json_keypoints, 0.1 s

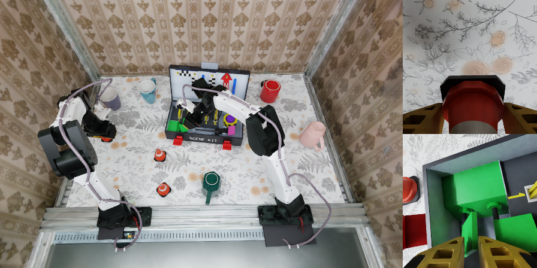R 375 76 75, -9 62 -78, 92 -26 -30, 10. L 316 413 83, 5 -8 -100, -12 -99 7, 45. Camera -159 8 901, 51 0 -86, -1 -100 -1
{"right": {"points": [385.3, 2.0, 168.3, 361.3, 79.9, 79.1, 388.9, 72.3, 70.0]}, "left": {"points": [310.2, 422.9, 202.6, 312.2, 380.9, 85.6, 320.2, 445.5, 80.8]}}

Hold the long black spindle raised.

{"right": {"points": [378.3, -26.7, 206.5, 354.9, 50.5, 116.4, 381.8, 41.8, 106.9]}, "left": {"points": [306.5, 394.8, 215.9, 315.6, 347.9, 102.4, 322.0, 401.4, 94.0]}}
